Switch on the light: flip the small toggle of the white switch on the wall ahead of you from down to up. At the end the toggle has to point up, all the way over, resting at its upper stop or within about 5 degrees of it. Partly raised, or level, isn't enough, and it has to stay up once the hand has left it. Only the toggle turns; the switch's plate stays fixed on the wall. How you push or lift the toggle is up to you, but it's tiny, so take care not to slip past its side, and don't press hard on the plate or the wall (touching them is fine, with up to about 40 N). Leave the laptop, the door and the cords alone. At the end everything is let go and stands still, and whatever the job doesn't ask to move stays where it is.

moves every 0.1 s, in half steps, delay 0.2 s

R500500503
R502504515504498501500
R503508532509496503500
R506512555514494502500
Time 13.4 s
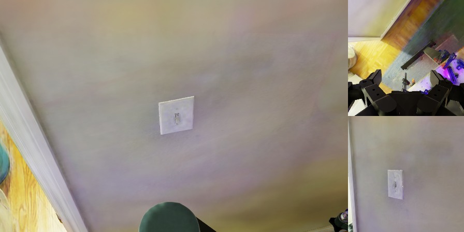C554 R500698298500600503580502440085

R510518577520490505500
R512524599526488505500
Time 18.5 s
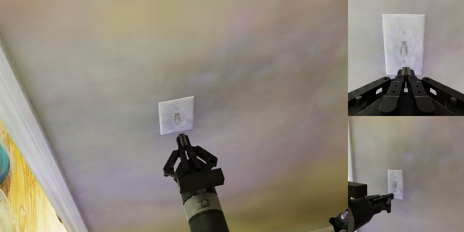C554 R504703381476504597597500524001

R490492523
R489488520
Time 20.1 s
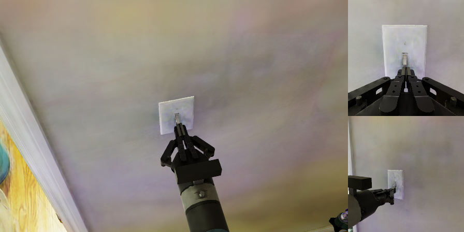C554 R503698384476500597597500524001

R498482496
R500486497
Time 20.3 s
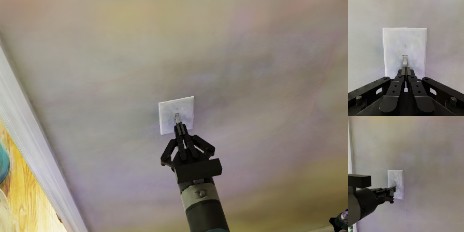C554 R503697384476500597597500524001

R499490499
R499492499
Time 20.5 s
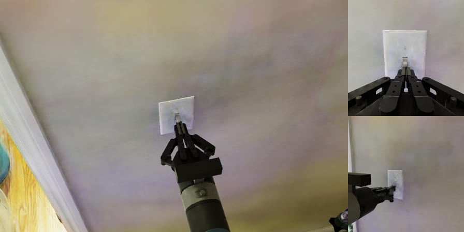C554 R503696384476500597597500524001

R499492499
R499492499
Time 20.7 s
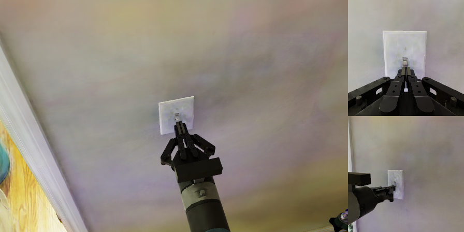C554 R503695384476500597597500524001

R499494499
hold
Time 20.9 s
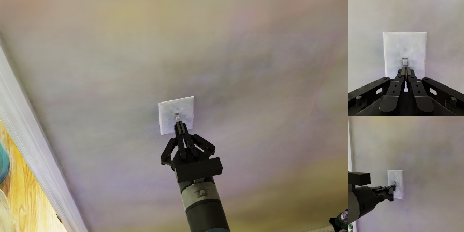C554 R503695384476500597597500524001

hold
hold
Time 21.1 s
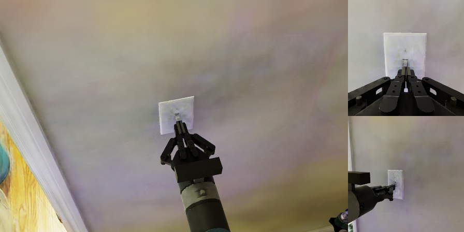C554 R503695384476500597597500524001

hold
hold
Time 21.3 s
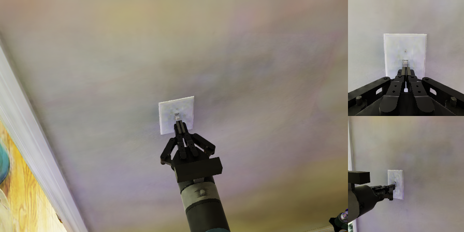C554 R503694384476500597597500524001

R503496491499500499540
R505488480499500499540
R511472456499500499540
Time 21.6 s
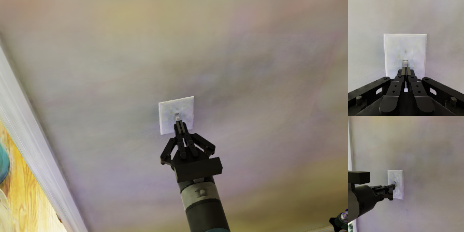C554 R503694384476500597597500524001

R517458434500500500540
R522446414500500500540
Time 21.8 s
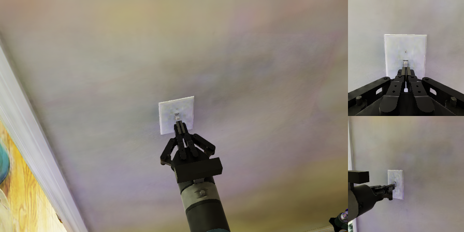C554 R503694383476500597597500524008

R526440401500500500540
R525442403500500500540
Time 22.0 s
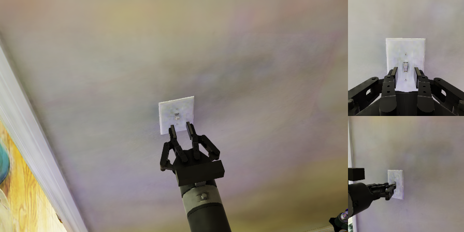C554 R504691379476500597597500524035

R524446410500500500540
R517462434500500500531
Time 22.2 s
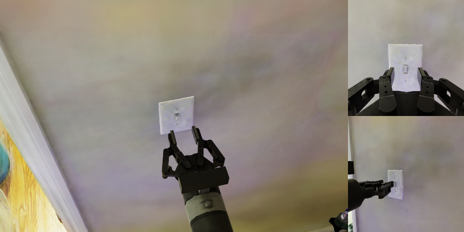C554 R505688374476500597597500524047

R513476457500500500518
R506488476
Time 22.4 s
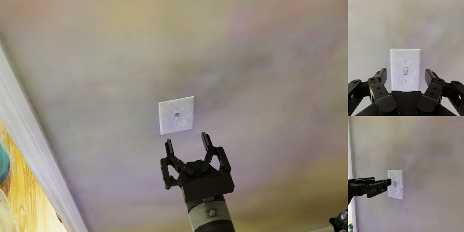C554 R507684368476500597597500524074

R504494487
R503498494
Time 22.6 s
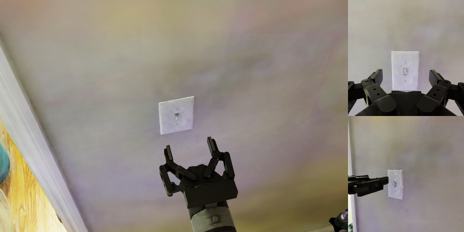C554 R507682365476500597597499524083

hold
hold
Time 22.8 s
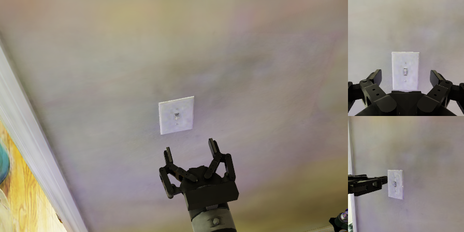C554 R508682364476500597597499524085

hold
hold
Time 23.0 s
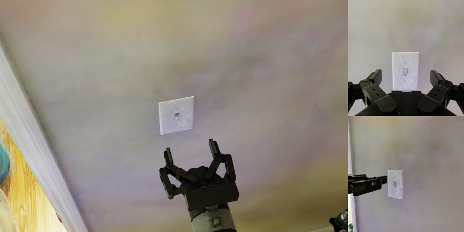C554 R508682364476500597597499524085

hold
hold
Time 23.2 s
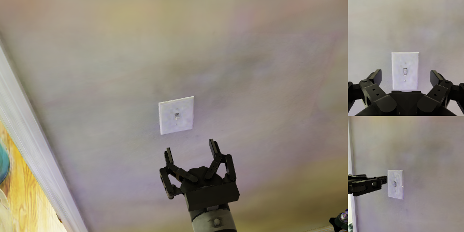C554 R508682364476500597597500524085

hold
hold
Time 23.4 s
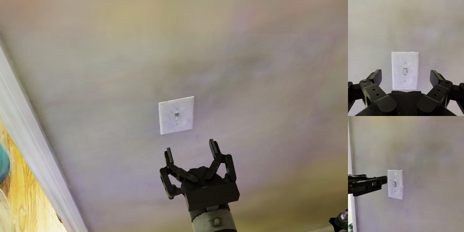C554 R508682364476500597597500524085

hold
hold
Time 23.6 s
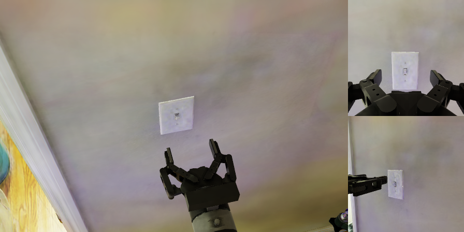C554 R508682364476500597597500524085

hold
hold
